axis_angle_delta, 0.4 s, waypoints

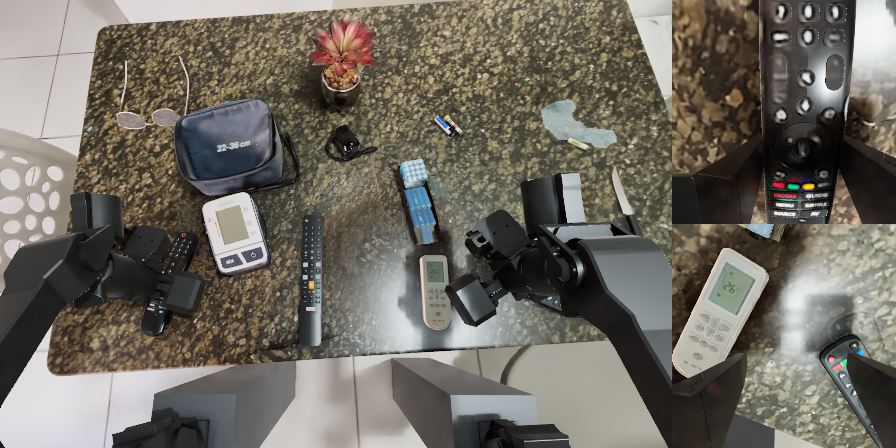R 258 -234 92, 12 3 -99, 50 -86 3, 63. L 243 311 26, -1 0 -100, -22 -98 1, 39. Camera 178 -3 655, 28 2 -96, 0 -100 -2

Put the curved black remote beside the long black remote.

right position: -1.4 -9.3 0.3; rotation: -0.11 0.21 0.97 27.1; gripper: 6.9
left position: -0.1 0.0 2.0; rotation: 0.03 0.99 0.15 0.4; gripper: 2.4
